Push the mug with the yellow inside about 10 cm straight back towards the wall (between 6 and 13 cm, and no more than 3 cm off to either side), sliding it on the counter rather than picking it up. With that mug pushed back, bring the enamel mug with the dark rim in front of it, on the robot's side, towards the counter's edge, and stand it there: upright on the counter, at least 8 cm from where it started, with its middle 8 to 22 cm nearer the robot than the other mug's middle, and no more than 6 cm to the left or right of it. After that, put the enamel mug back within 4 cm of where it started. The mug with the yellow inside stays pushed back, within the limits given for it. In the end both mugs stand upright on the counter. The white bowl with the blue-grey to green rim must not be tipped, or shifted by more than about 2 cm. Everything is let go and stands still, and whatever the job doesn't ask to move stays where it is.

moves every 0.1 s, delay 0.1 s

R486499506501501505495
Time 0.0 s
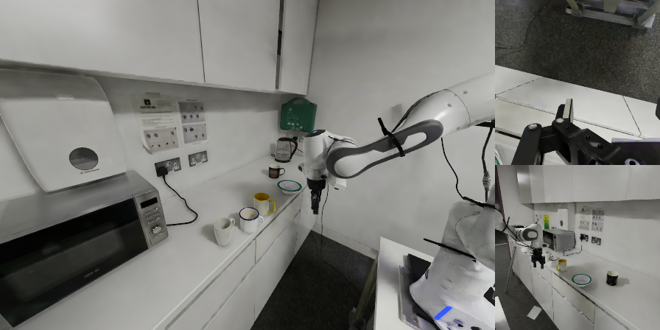C521 R576605392520598506455515412088e661498332

R472497512502501509495
R468497513503502510495
R461496516503503512493
R456496518503504514493
R452496519502504515494
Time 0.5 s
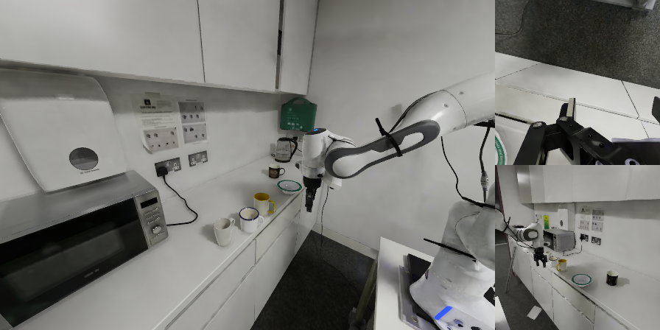C521 R565604397507599510453513413076e659498334

R450496521502504516493
R449495522503504516493
R449495522503504516494
R449495522503504516494
R450495521502504515493
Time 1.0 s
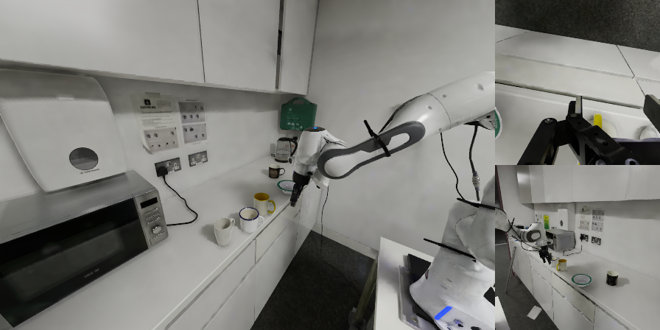C521 R550602403490598515450508414068e655499337

R454495520502504514495
R462496517501504511500
R467497515501504510494
R472496513501503509494
R475496512501503508500
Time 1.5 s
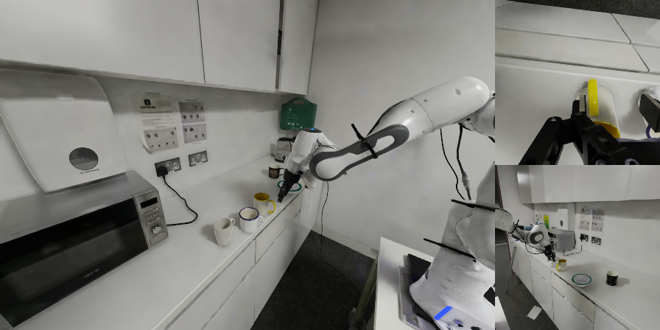C521 R537602408478596518447503416056e650500341

R479496510500502507500
R481496509500502506500
R483497508500502505500
R484497508500502505500
R484497508500502505500
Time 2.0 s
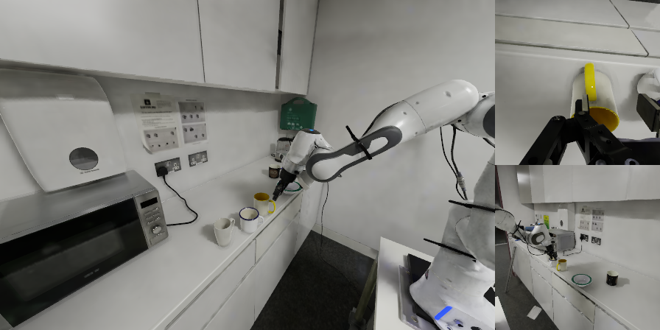C521 R532601410473594519446501416056e648501343

R485497508500502505500
R487497506500502504500
R490498505500502503500
R492498504
R493497504
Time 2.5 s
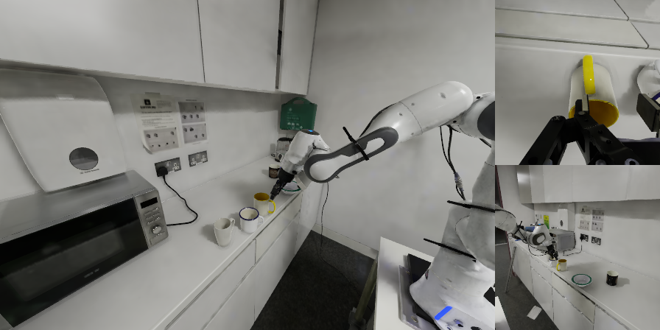C521 R530601411470593520445500416056e646502344

R494497504
R494497503
R495498503
R496499502
R498500501
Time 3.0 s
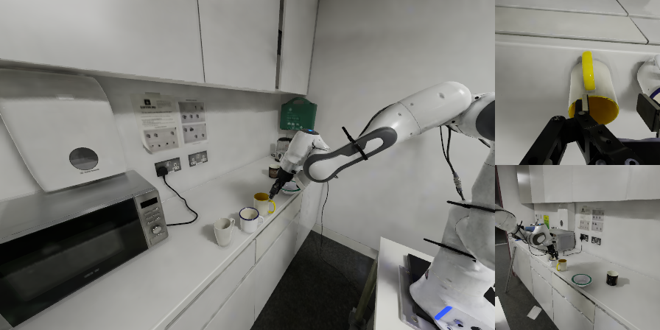C521 R529600412469593520444500417056e646502344

hold
hold
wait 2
R500508509500498500500
R500517519500496500500
R500532519500495500500
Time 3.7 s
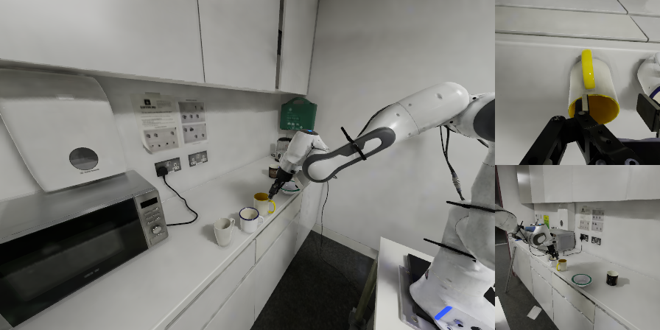C521 R528602414468593520444499417056e644503347

R500543516500496499500
R499543509500497499500
R497545504501497499500
R497545503501497500500
R499536503502497499500
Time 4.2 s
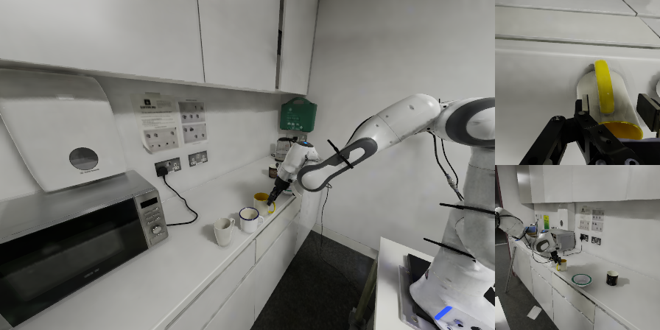C521 R527618417468593518445497417056e637507352

R495527506502497499500
R491518508502497499500
R484509512502497499500
R480503516502497499500
R475501521502497499500
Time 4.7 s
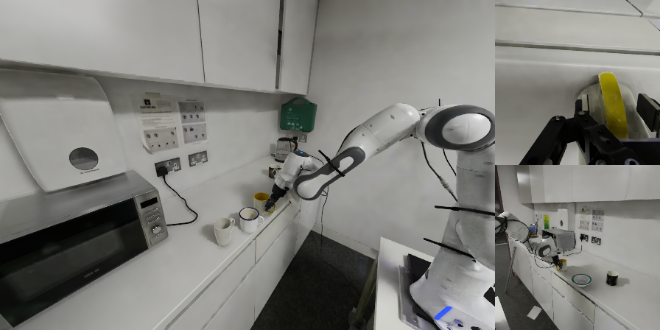C521 R523624420467593518445497417056e632511357

R472501525502497498500
R469502527502497497500
R468502528502497497500
R477503521502497497500
R479503519501497496500
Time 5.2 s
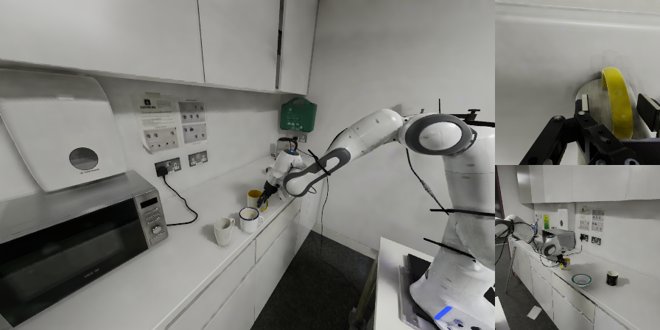C521 R513624429466592519445497417056e626516362

R481502517501497496500
R482501516501497496500
R486501513502496496500
R488502511502496496500
R490501510502497496500
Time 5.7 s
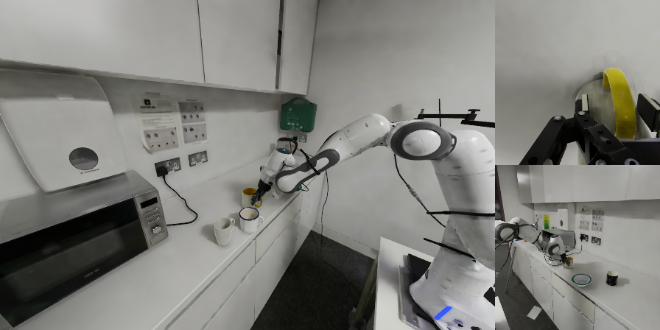C521 R507625433466592519445496417056e622520365

R491501509502497496500
R492501509502497496500
R493501508501497496500
R493501508501497496500
R495500507501497496500
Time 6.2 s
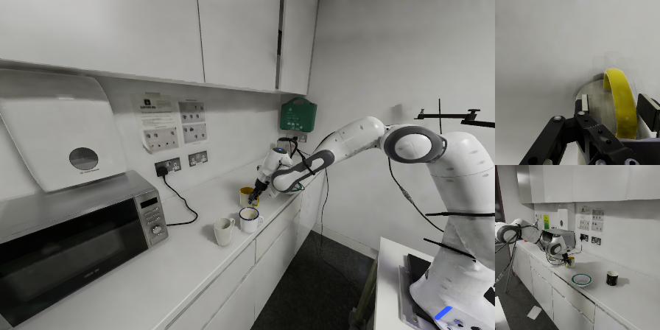C521 R504625436466592519445497417056e620523367

R497500505502497496500
R499500503502497497500
R501500502502497496500
R502500501502497496500
R502500501502497496500
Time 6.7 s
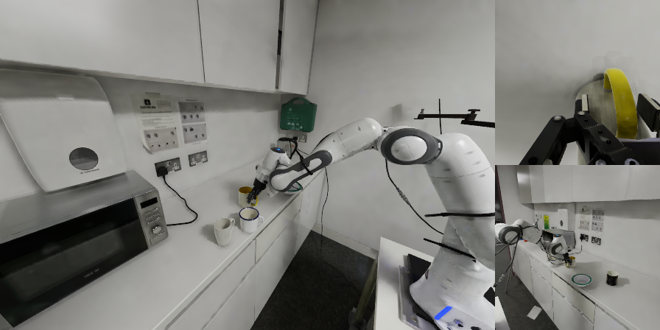C521 R503625437466592519445497416056e619525368

R502500501501497497500
hold
hold
hold
hold
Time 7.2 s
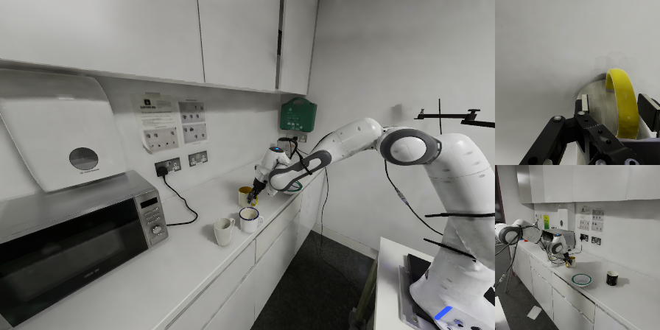C521 R503625437468593519447500415056e619524367

hold
R508493495
R516485490
R518467485
R520451480
R519447463
R517450447498499499500
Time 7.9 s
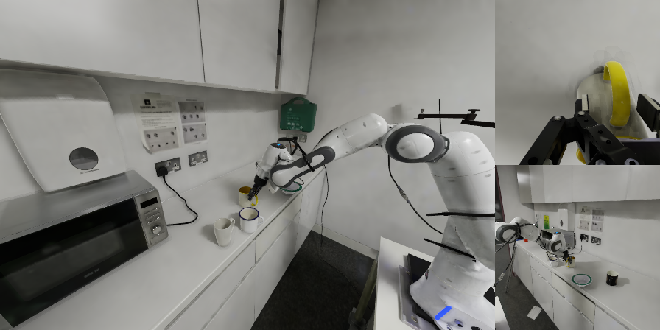C521 R505613434468593520448501414056e622519363

R515467437498498498494
R513482436497499498494
R512493444498500499495
R512498456
R512499465499501499500
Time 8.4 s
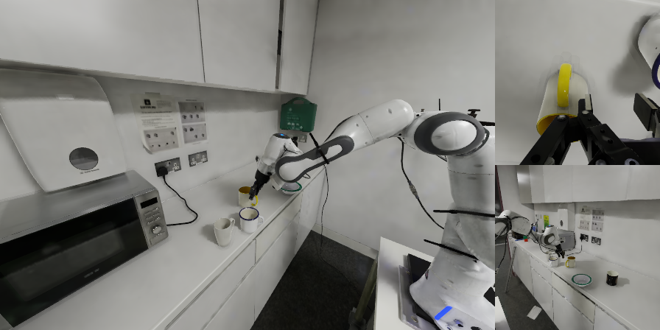C521 R505607415469594517452500412050e627513356

R511498471
R510497474
R509497477
R509496479
R509496481499502500500
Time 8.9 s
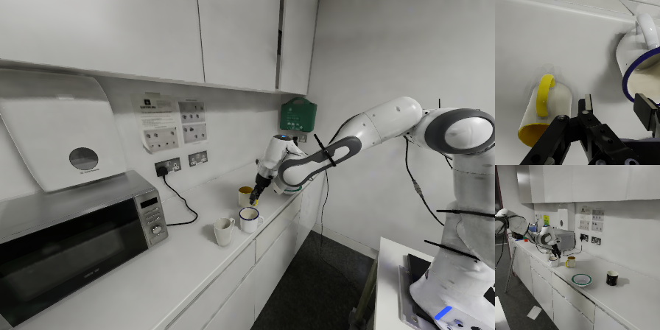C521 R505607408470594516453500412050e628511353

R508496482
R508497483
R509497483
R509497485
R510497488
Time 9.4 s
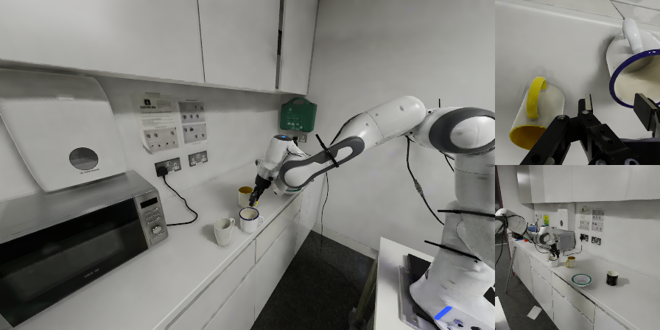C521 R505607405470594516453500412050e629511352

R510497491
R510497492
R510497492
R509497492
R508497493
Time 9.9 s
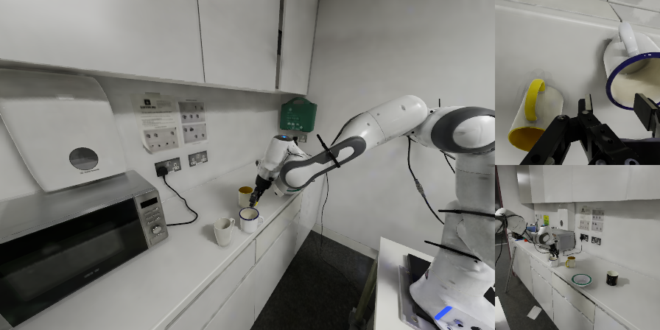C521 R506607404471594516452500412050e630510351

R506497495
R504499498
hold
R499501502
R497501503
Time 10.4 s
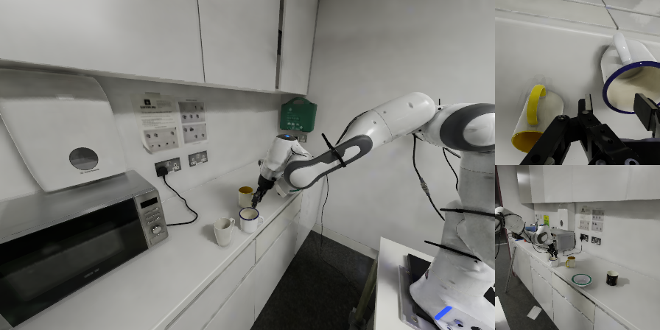C521 R508606402471594516451500413050e632508350

R497501502
R496501502
R496501501
R496501501
R496501501
R496501501
R497501501
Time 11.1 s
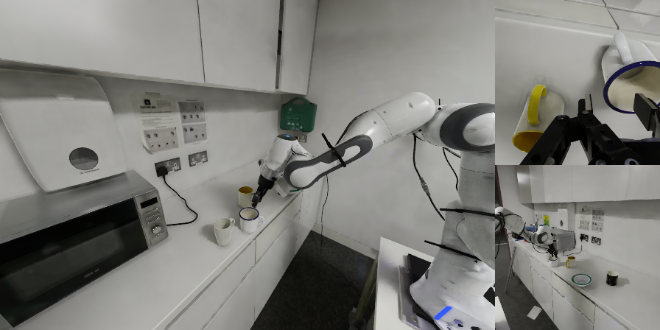C521 R508606402471594516451500413050e632509350

R497501501
R498501501
R498501501
R498500501
R498499501
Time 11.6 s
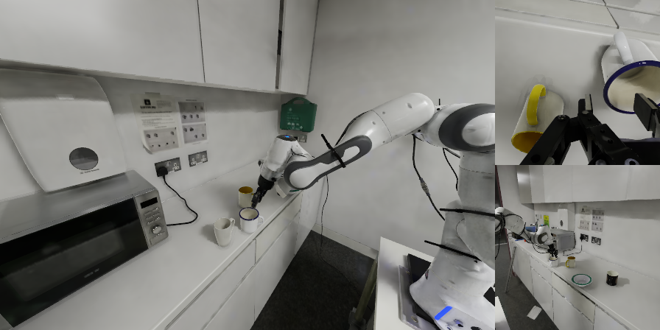C521 R507606402470594516451499413050e631509350

hold
hold
hold
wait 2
R498510501
R496517502
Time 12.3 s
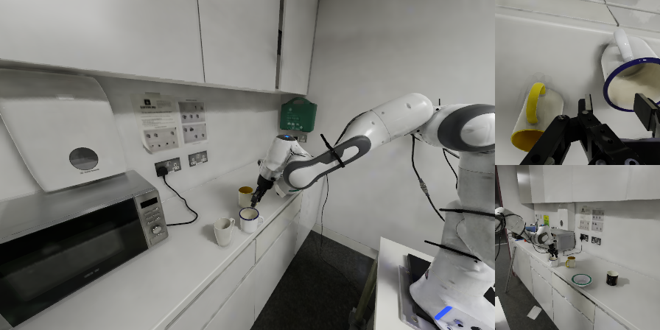C521 R507606403470594516451499413050e630509351

R494522503
R494518503
R493515503
R494512504
R495510504
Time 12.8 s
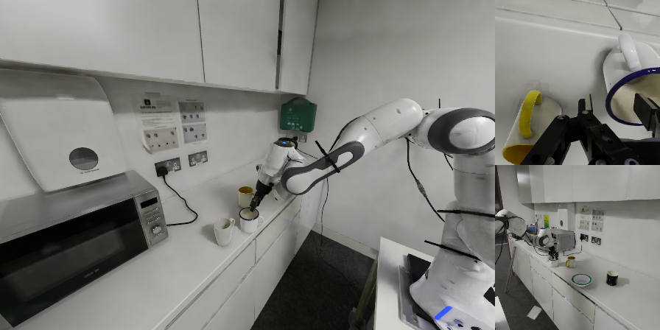C521 R505613403471594515452500412050e627512353

R495509503
R496509503
R496508503
R496508504
R496506503
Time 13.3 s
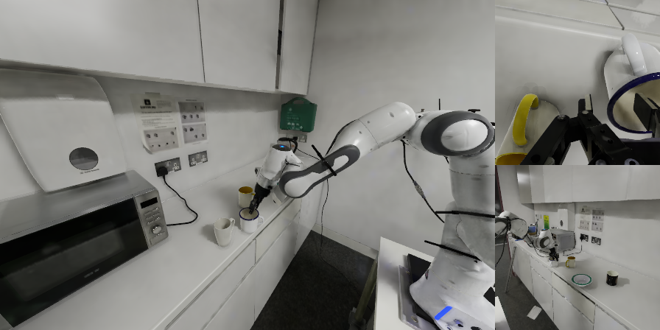C521 R504617404471594515453499412050e626513354

R497504503
R498501503
R499500502
R500499502
hold
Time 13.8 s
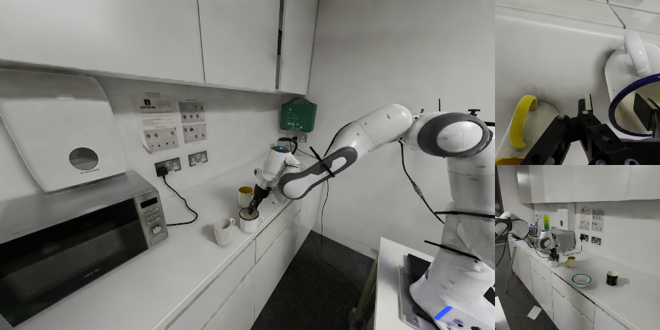C521 R504617404470594515452499412050e625514355

hold
hold
hold
hold
hold
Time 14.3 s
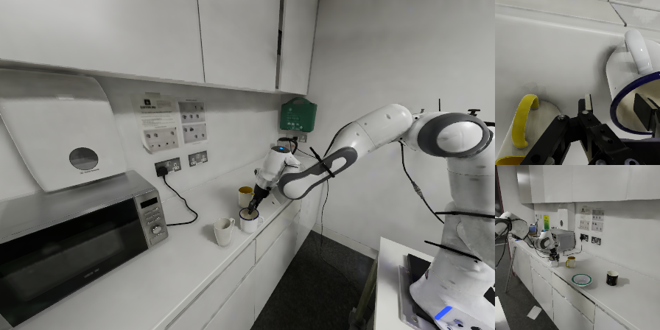C521 R503617404470594516451499413050e625514354

hold
hold
R501500500500499500460
R501500499500499500460
R501500499500499500460
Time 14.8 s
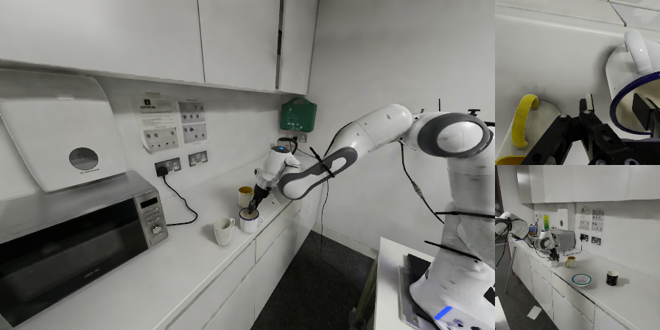C521 R503617404470594516451499413038e625514354

R501500499500499500463
R501500500500499500472
R501500500500499500482
R501500500500499500491
R501500500500499500491
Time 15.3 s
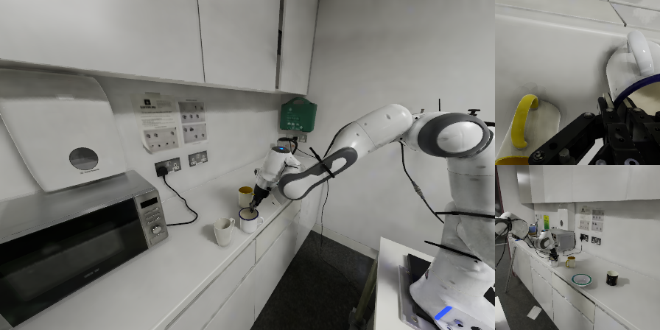C521 R503618404470594516451499413010e625514354

R501500500500499500491
hold
hold
hold
hold
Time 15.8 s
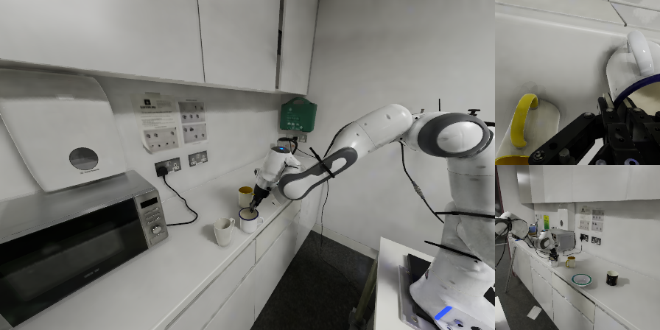C521 R503618404470594516452500412010e625513354

R501492500
R501484500
R501472499
R501461498
R501466497
R501474496
R501485496
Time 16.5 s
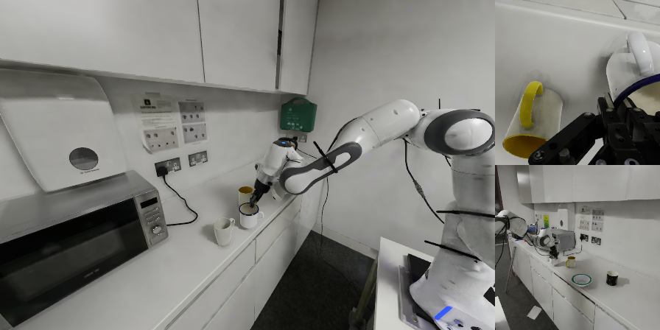C521 R504610405469593517453501412010e627512353

R500492497498501498491
R500495497498501498491
R499494497
R498494498
R498494499
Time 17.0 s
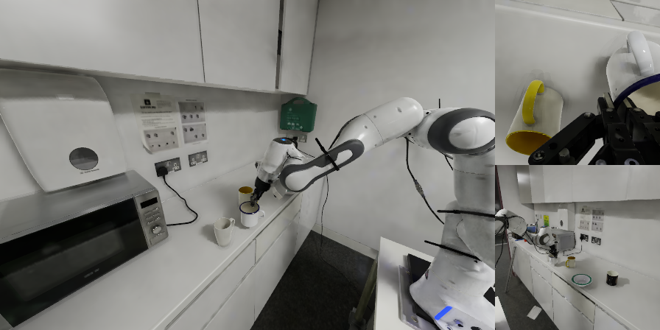C521 R504608404470594516452500412010e628511353

R498496500
hold
hold
hold
hold
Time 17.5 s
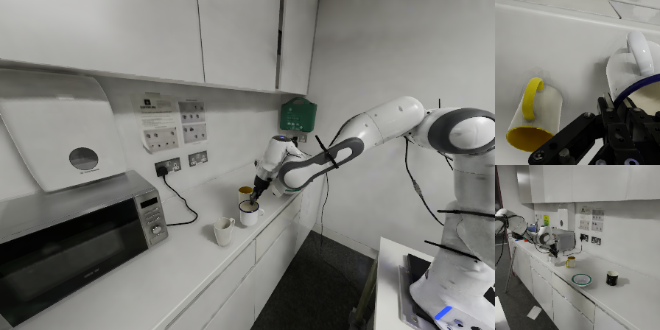C521 R504607405471594516451500413010e629511353

R509501512500502500491
R519501523500503500491
R523501529500504500491
R530501534500505500491
R533502535500506500491
R533502532501506501491
R526501523501505501491
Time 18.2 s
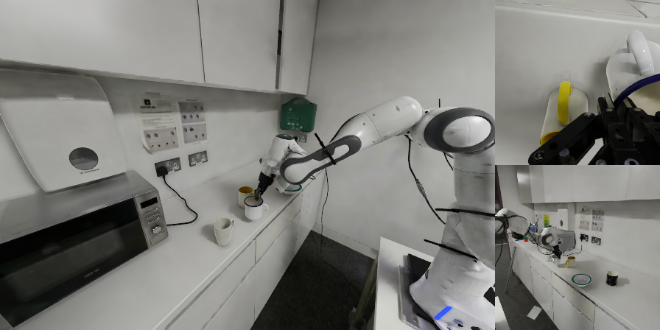C521 R512608418472595517446499416010e630511355

R521507517501503501491
R515511512
R512515510501502502491
R510515510502501503491
R507513509502501503491
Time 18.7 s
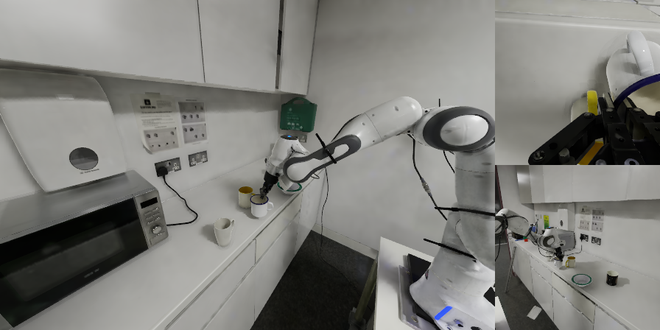C521 R519612423474595517443500418010e632510356

R504512507502501503491
R501512505
R499513504
R499514504
R498514505
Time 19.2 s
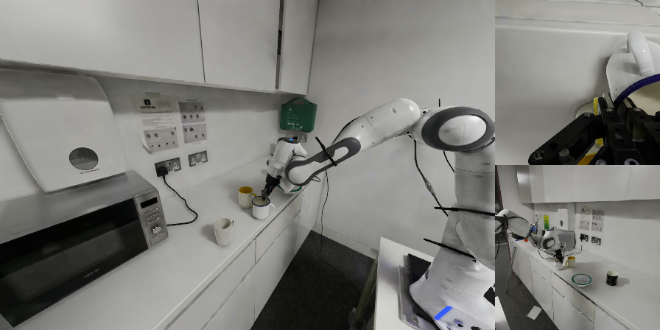C521 R520615423474595517443499418010e632510357

R498512505
R498509505
R498506505
R498505504
R498504504
